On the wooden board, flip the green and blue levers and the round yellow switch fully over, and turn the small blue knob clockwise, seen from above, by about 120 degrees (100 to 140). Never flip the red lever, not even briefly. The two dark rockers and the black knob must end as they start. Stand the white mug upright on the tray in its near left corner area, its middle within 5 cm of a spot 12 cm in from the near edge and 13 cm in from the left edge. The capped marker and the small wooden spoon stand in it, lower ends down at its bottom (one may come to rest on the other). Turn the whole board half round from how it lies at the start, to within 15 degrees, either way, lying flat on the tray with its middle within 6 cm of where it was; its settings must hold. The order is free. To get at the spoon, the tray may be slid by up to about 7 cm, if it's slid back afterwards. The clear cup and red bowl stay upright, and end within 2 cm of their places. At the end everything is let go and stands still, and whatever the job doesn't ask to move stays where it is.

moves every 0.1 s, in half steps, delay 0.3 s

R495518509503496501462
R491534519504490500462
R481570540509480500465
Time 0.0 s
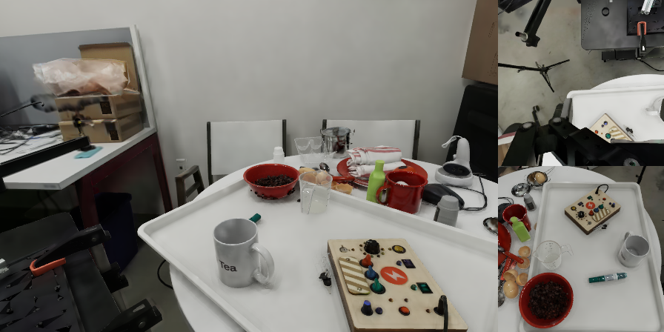C523 R504475306489593466436520574083e403395282

R475596556513472500475
R465618567518468501485
R458628572521464502494
R457632573521462502500
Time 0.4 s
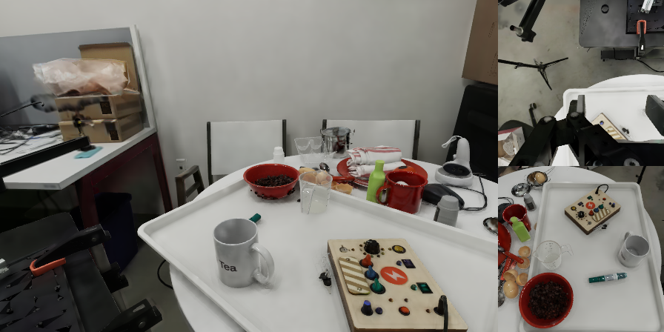C523 R503481309490594466432519571055e403395282

R455632574521462502500
R457632575522462501500
R458632577523462502500
R460632576521462503500
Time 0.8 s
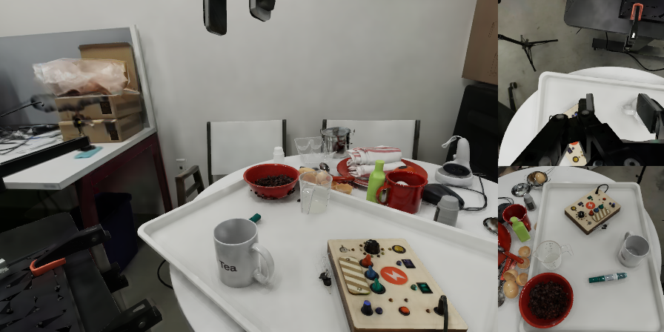C523 R499499320495596472421513559044e404395282

R462632575521464503500
R464634574520464504500
R464636574520464504500
R464636574520464504500
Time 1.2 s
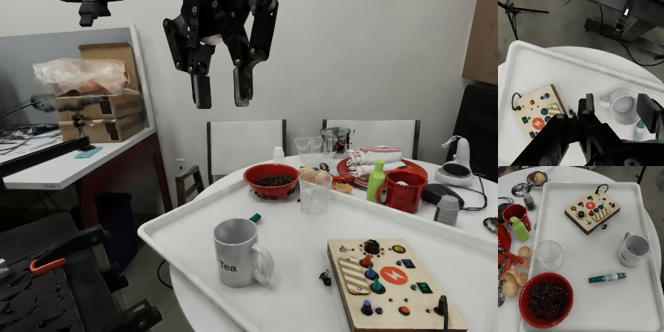C523 R492519331499598480411508544044e409394284

R466636575520464504500
R469632572518464505500
R472630568517464503500
R480610556514470502500
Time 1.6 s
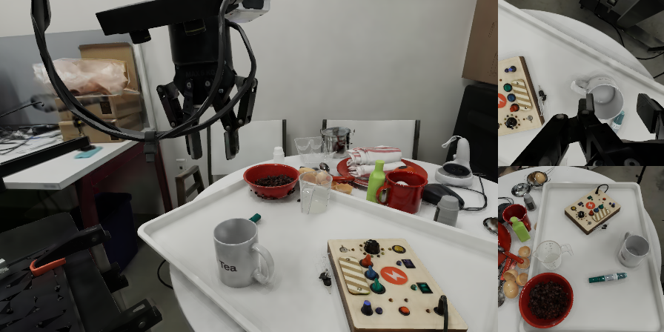C523 R486538342501599489404504527044e419394293

R486592546512476501500
R494558529507484501500
R505530520504492500500
R512510512
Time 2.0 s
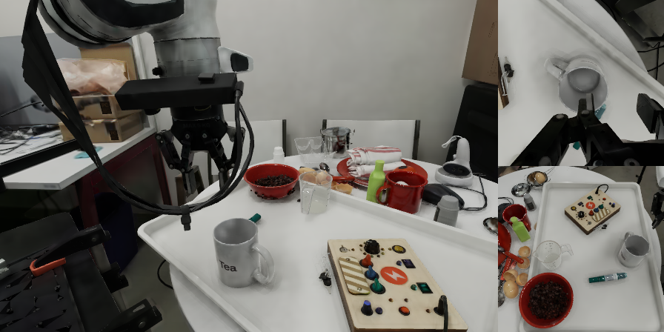C523 R481555351500600498401500511044e431398308

R517500508
R514496507
R513498505
R511498504
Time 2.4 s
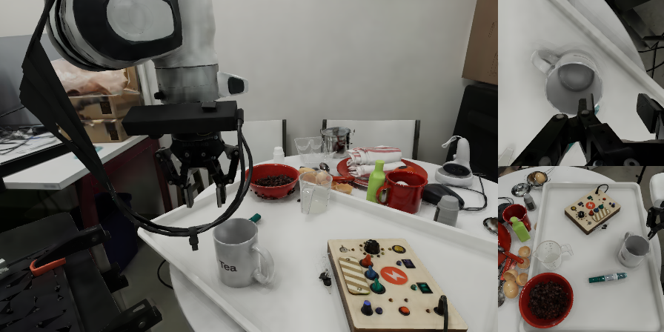C523 R479561354499600499400499506044e436401314

R505500502
hold
hold
hold
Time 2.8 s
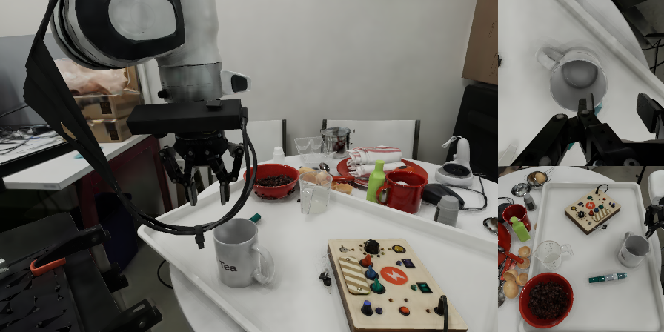C523 R480561354500600500400500506044e436401314

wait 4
R501516502
R501534502
R499558503
R500576504
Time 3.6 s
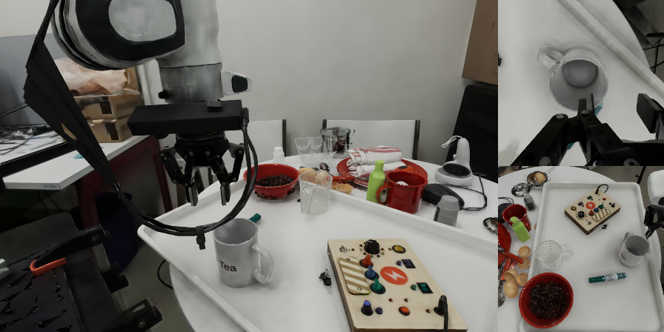C523 R480561354500600500400500506044e437401315

R500588504
R501592506
R502586508
R503580507
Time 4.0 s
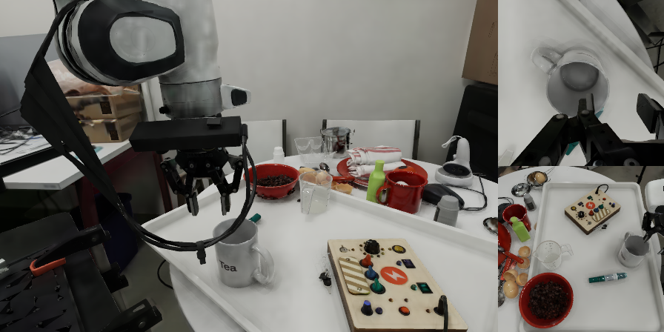C523 R480567355500600501400500506044e442405319

R503554507
R505532506
R504514505
R504502505
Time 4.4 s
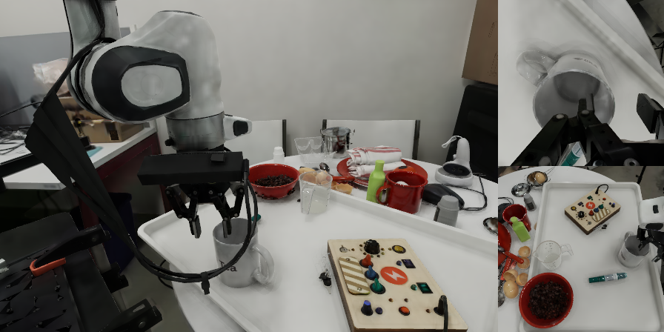C523 R479579355500600500400500506044e450412327

R502498504500500500460
R501496502500500500460
R500498500500500500460
R500498500500500500469
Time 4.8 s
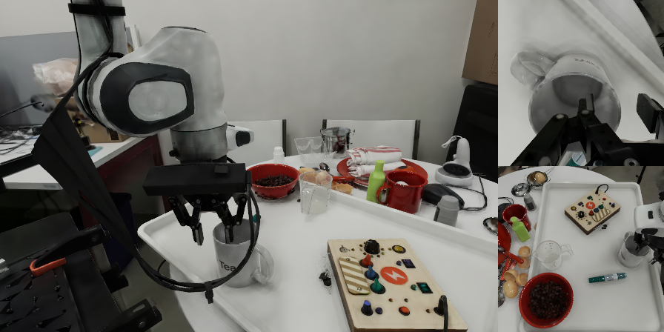C523 R480582356500600500400500506041e453416330

R500498500500500500478
R500498500500500500488
R499498498500500500495
R497498499500500500495
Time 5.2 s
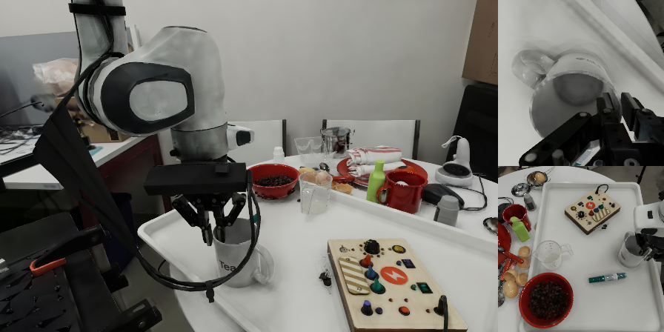C523 R480582356500600500400500506009e453416330

R497498499500500500495
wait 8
R499476498
R499454498
R495424509500506500495
R493396519500514500495
R483408539500530500495
R472430555500544500495
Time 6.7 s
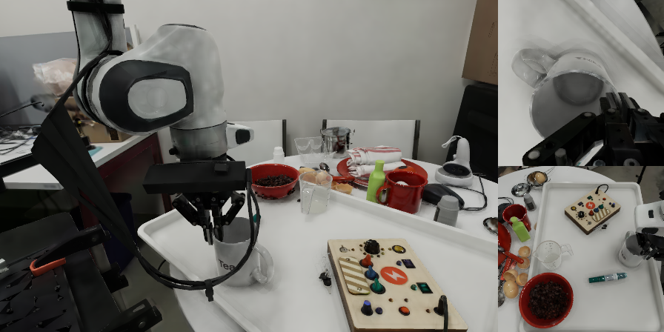C523 R480581356500600500400500506005e451414329

R464458565498552501495
R461480569498556501495
R467492571498558501495
R474496573498560501495
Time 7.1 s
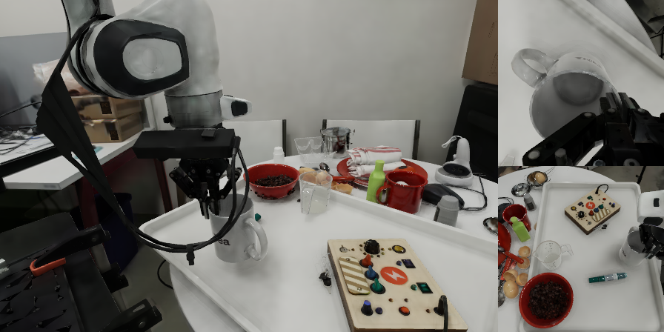C523 R478570362500600501402500520005e443407325

R481500577498560501495
R484502580496560502495
R484506580496560502495
R485508582496560502495
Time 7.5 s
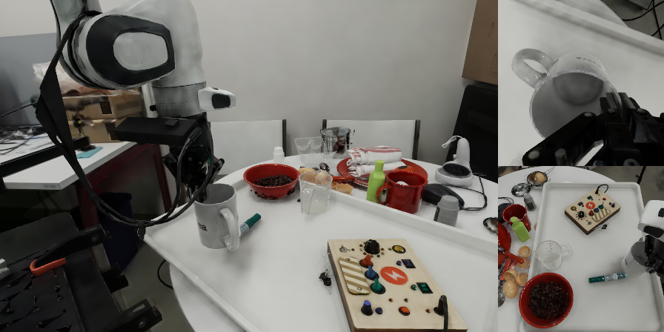C523 R471568371500600501411500546005e436406328

R483510583496560500495
R483510583496560500495
R485522577496556500495
R487534572498552501495
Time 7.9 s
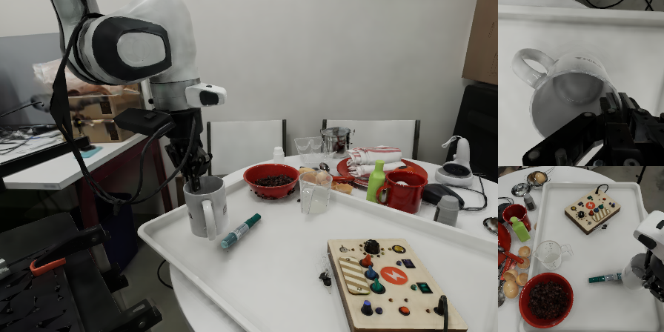C523 R467567382500600501428499569005e432408333

R497534550497536499495
R504546531496524500495
R509550520496514500495
R512552516497508499495
